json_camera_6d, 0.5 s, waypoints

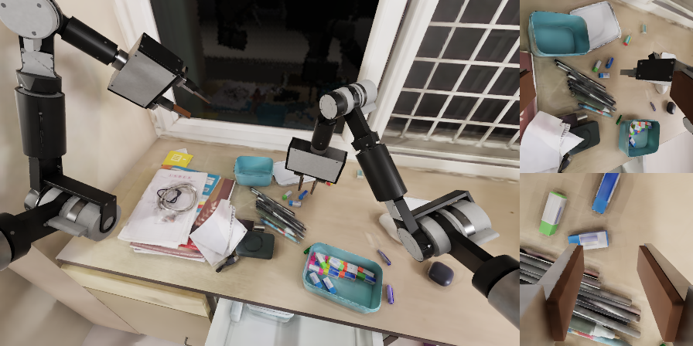R 139 45 738, -3 63 77, 93 29 -20, 29. L -152 -158 585, 66 33 67, 75 -31 -59, 74. Base. Camera 629, 0 -72 -69
{"right": {"position": [0.139, 0.045, 0.738], "rotation": [0.355, -0.716, 0.600, 0.934, 0.294, -0.202], "gripper": 0.029}, "left": {"position": [-0.152, -0.158, 0.585], "rotation": [-0.011, -0.893, 0.450, 0.749, -0.305, -0.588], "gripper": 0.074}, "base": [0.000, 0.000, 0.000]}

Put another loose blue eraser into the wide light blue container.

{"right": {"position": [0.145, 0.039, 0.789], "rotation": [0.671, -0.603, 0.432, 0.735, 0.466, -0.492], "gripper": 0.029}, "left": {"position": [-0.152, -0.158, 0.584], "rotation": [-0.011, -0.893, 0.449, 0.750, -0.305, -0.587], "gripper": 0.074}, "base": [0.000, 0.000, 0.000]}
